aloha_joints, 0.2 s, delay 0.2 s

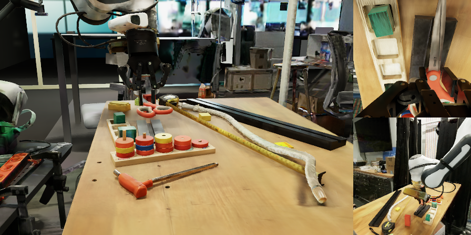R joints 12 -2 1 -139 -25 136 106, 487 61 80, 10 -27 -96, 96 26 2, 22. Camera 600 -754 265, -4 96 -27, 100 5 0
[0.213, -0.041, 0.018, -2.418, -0.435, 2.374, 1.847, 0.28]

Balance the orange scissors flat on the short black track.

[0.205, 0.091, 0.010, -2.333, -0.417, 2.354, 1.987, 0.00]
